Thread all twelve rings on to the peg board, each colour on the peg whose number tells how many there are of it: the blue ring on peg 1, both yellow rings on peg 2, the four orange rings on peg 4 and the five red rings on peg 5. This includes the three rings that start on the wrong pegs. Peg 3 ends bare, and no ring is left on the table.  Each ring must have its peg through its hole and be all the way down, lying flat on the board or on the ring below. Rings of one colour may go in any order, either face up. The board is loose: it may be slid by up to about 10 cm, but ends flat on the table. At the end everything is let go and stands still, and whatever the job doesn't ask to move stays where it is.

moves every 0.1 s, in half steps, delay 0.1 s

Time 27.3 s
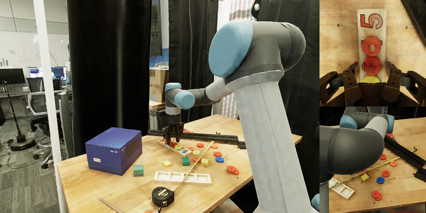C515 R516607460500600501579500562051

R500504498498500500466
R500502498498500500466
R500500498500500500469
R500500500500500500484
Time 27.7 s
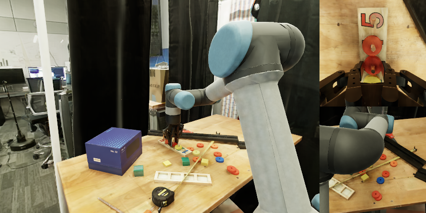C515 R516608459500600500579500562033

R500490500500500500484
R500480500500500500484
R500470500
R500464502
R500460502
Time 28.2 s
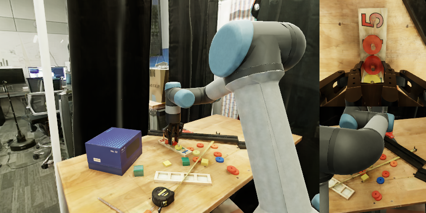C515 R516606459500600499579500562033

R500458502
R500450502
R500444502
R500456504
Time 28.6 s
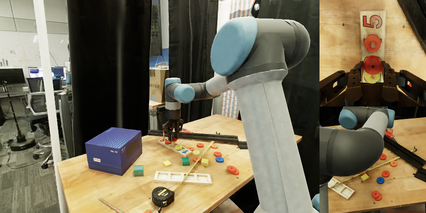C515 R516600459500600499579501562033

R500474502
R500486502
R500486502
R500486502
R500486502
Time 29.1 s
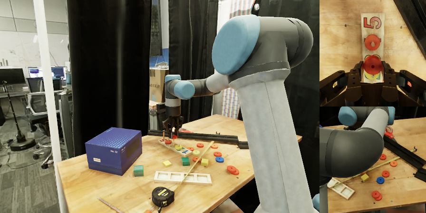C515 R516597459500600499579500562033

R500492502
R500494502
hold
hold
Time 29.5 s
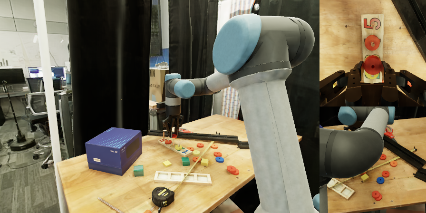C515 R516596459500600500579500562033

hold
hold
R493500510504500502490
R474498535515500511490
R453494564527500521490
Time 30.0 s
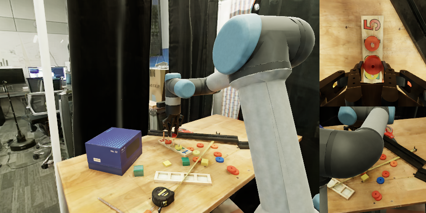C515 R516595461499600502579500562033

R440494577533500528490
R444496569531500526490
R461502546521500517490
R481510519508500508490
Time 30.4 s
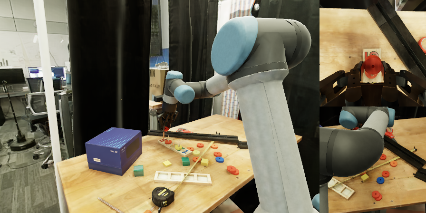C515 R506591473483596522578499562033

R494518504
R498520498
R500520498
R500518498
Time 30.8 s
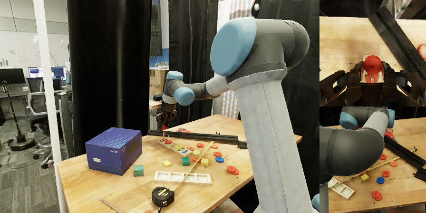C515 R504590475481595525578500562033

R500518498
R500512500
R500508500
R500504498
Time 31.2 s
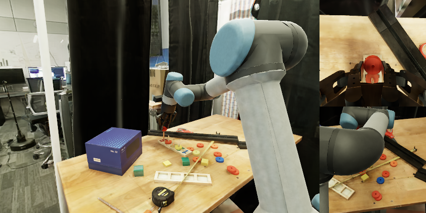C515 R504592475481595524578500562033

R500502500
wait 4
R502508498504500502490
R502514496508500504490
R502516496508500504490
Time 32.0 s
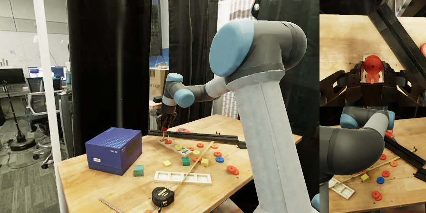C515 R504594475481595524578500562033

hold
R500496500
R500494500
R500494500
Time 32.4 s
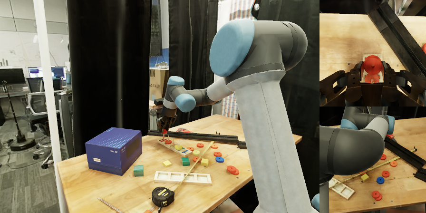C515 R504596474479594527579500562033

R500496500
R500496500
hold
R500498500
R500500500
hold
R500502500
R500504500
R500504500
R500506500498500500490
R498506502488500491490
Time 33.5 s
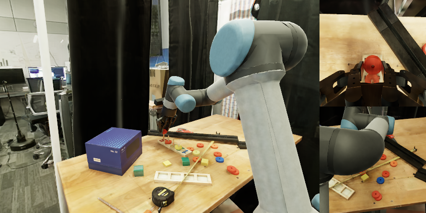C515 R504596475479594527579500562033

R498508502481500485490
R496508504473500479490
R498512504471500478490
R496512504469500476490
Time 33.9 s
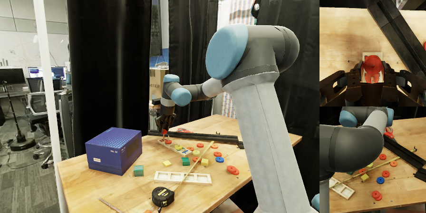C515 R504596475488598515579500562033

R498514504469500476490
R496518502481500485490
R498526502492500494490
R498532500
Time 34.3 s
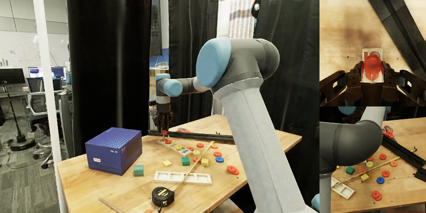C515 R504597475500600500579500562033

R498532500
R498532498
R498534498
R498534498
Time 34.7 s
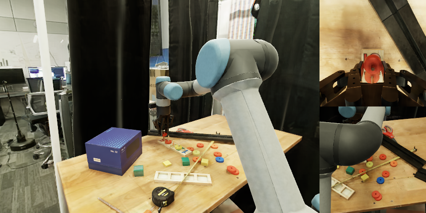C515 R504601475499600501579500562033

R498536498
R498534498
R498532498
R498526498
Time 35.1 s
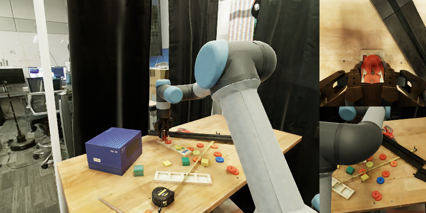C515 R504604475499600501579500562033

R498522498
R500518498498500498518
R500516498498500498518
R498512496498500498518
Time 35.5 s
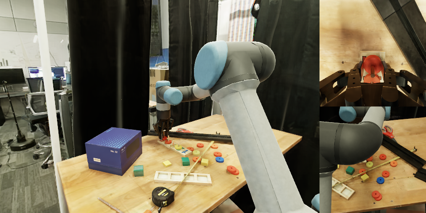C515 R504606476500600501579500562038

R498512496498500500509
R498504498
R498494498
R498486500
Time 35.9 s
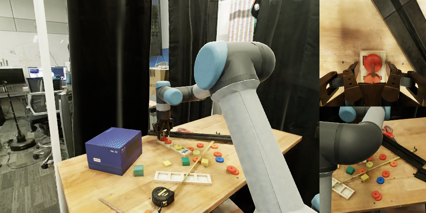C515 R504606475500600501579500562051

R500482500
R498476502
R498474500
R498472502
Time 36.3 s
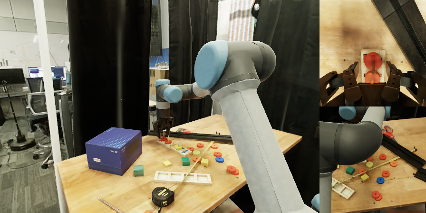C515 R504604475500600500579500562051

R498478502
R498476502
R498474502
R498470502
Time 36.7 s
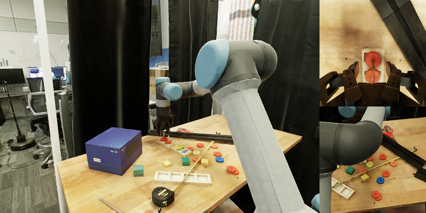C515 R504601475500600500579500562051

R498470502
R498470502
R498468502
R498468502
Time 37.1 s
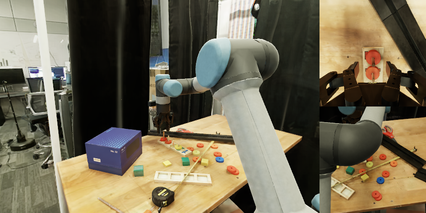C515 R504597475500600500579500562051

R498476502
R498484502
R498490502
R498492502
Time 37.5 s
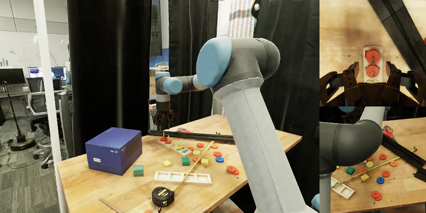C515 R504594475500600500579500562051

R498492502
R500494500
R500496500
hold
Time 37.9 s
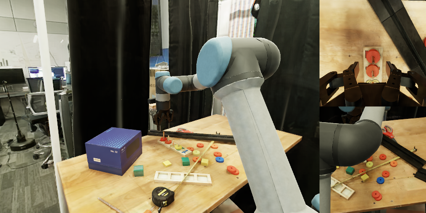C515 R504593475500600500579500562051

hold
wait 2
R524506499
R582516494
R657532480
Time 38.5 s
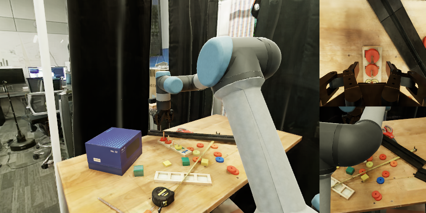C515 R507594475500600500579500562051

R708544459
R716550437
R684546430
R623532444
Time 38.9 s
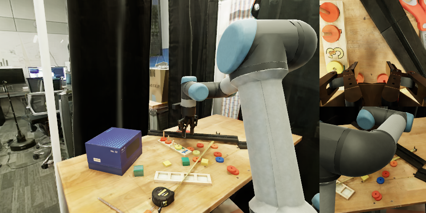C515 R541601467500600500579500562051

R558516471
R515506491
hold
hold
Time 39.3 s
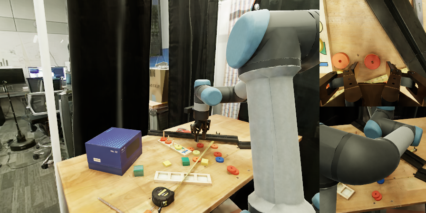C515 R552604462500600500579500562051

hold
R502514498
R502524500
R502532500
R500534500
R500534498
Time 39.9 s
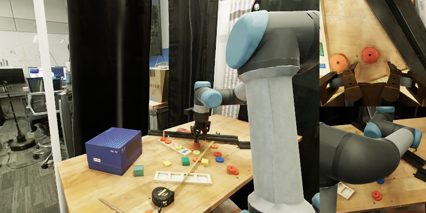C515 R552607462500600501579499562051

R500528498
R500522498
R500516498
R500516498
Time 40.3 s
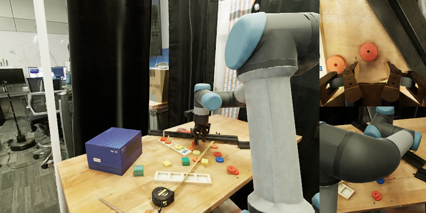C515 R552609462500600501579499562051

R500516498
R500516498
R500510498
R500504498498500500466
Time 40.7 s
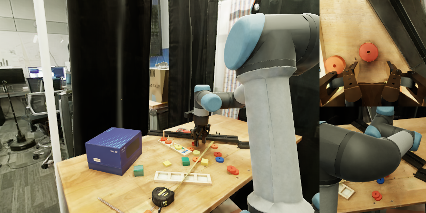C515 R552611462500600501579500562051

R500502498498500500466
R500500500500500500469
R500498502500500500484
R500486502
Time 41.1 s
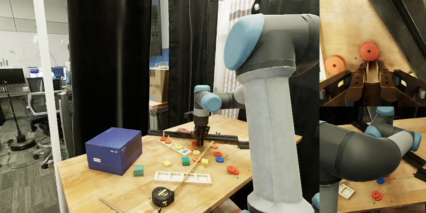C515 R552611462500600500579500562017

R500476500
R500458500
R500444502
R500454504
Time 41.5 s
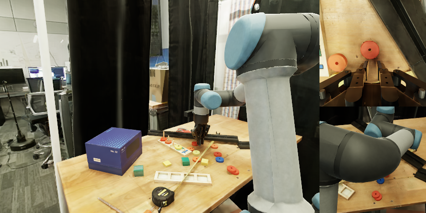C515 R552608461500600499579501562017

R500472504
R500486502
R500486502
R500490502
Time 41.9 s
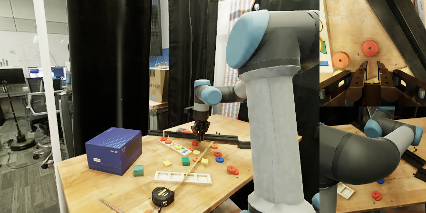C515 R552604461500600499579501562017

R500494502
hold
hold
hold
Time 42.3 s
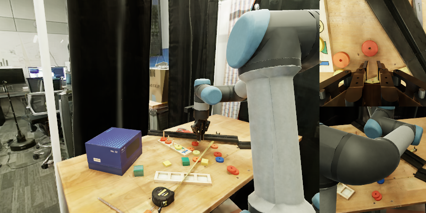C515 R552603462500600500579500562017

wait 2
R500496500500500500534
R500494500500500500534
R500486500500500500532
R500480500500500500519
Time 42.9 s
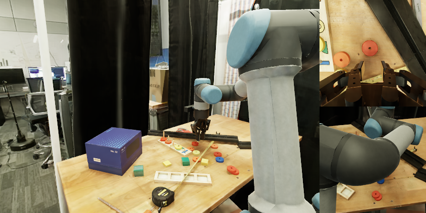C515 R552602462500600500579500562038

R500484500500500500507
R500494500
hold
hold
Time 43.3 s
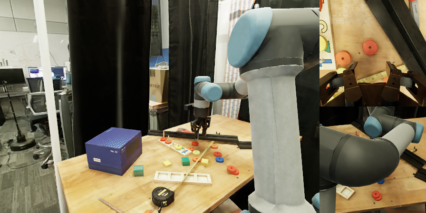C515 R552600462500600500579500562051

R489506511500508500500
R466520530500526500500
R456526538500532500500
R469524522500522500500
R490514505498506500500
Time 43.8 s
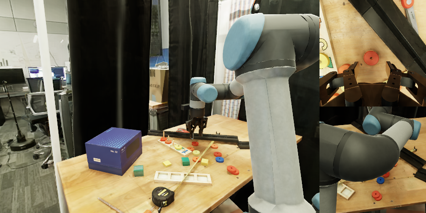C515 R547602466500600501586500550051

R500512498
R500510500
R500512500
R500512500
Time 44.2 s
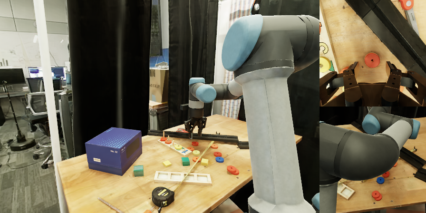C515 R547602467500600501587500549051

R500508498
R500506498
R500504498
hold
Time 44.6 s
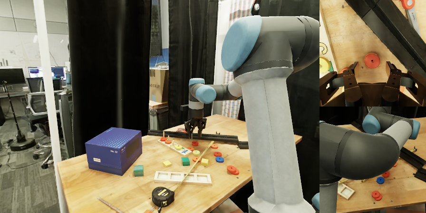C515 R547603467500600500587500549051

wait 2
R500514500
R500526500
R500534500
R500530500
R500528500
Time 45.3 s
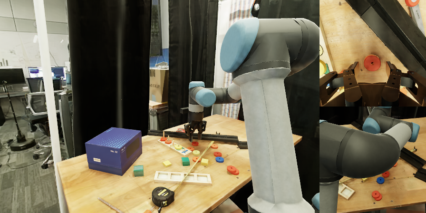C515 R547608467500600500587500549051

R500520500
R500512500
R500504500
R500504500
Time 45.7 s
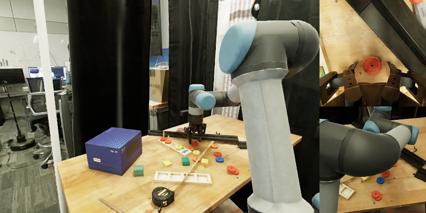C515 R547611467500600500587500549051

hold
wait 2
R500502500
hold
R500500500500502500466
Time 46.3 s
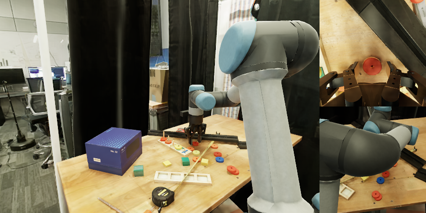C515 R547611467500600500587500549051

R500498500500502500466
R500498500500500500469
R500498500500500500483
R500484500500500500484
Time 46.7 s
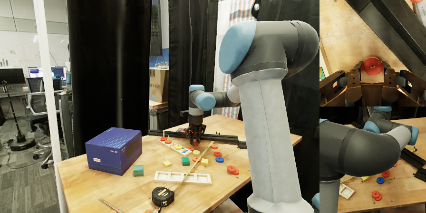C515 R547611467500600499587500549033

R500474500500500500484
R500452500
R500434502
R500444504
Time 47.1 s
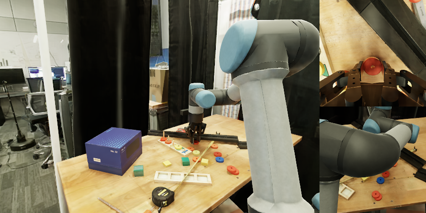C515 R547608466500600498587501549033

R500466504
R500484504
R500486504
R500490502
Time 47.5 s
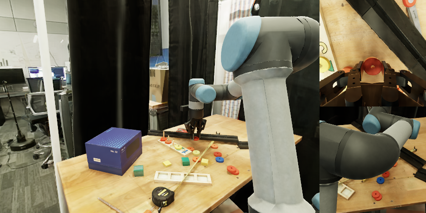C515 R547603466500600499587501549033

R500494502
R500494502
hold
hold
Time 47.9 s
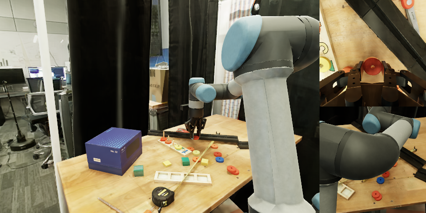C515 R547602467500600499587500549033

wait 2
R451490517512500503490
R337466547533500514490
R228442560551500527490
R294460537535500522490
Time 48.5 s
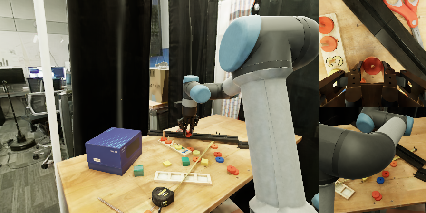C515 R530597472495599513587498549033

R355476512521498515490
R446498503506500506490
R456502502
R498514500
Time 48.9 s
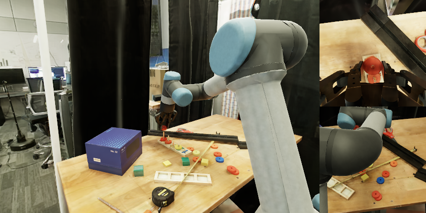C515 R504591475485595527587500549033

R498514498
R500514500
R500510500
R500508500
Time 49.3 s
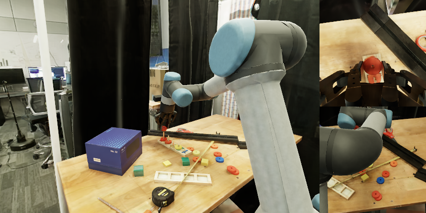C515 R504592475485595526587500549033

R500504498
hold
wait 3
R500510500504500500490
R500516498508500502490
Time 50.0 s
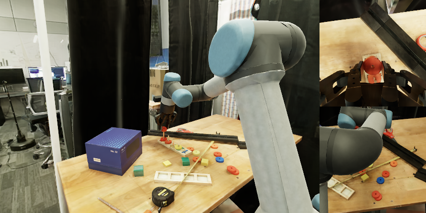C515 R504592475485595526587500549033

R500518498508500504490
R500510498
hold
hold
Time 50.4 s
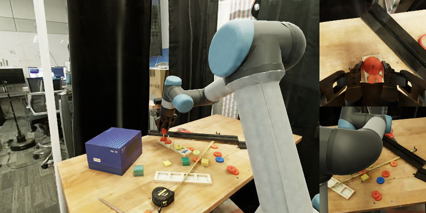C515 R504595475483594530587500549033

hold
R502500500
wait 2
R500500500
R500502500
hold
R500504502
R500506502
R500506502
R498506502498500498490
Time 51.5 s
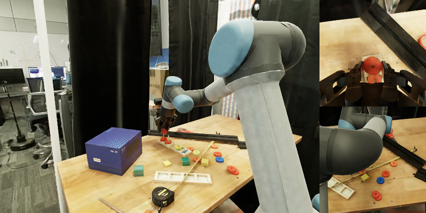C515 R504595475483594530587500549033

R498508502488500493490
R498510504479500487490
R498508504471498484490
R496508504469498482490
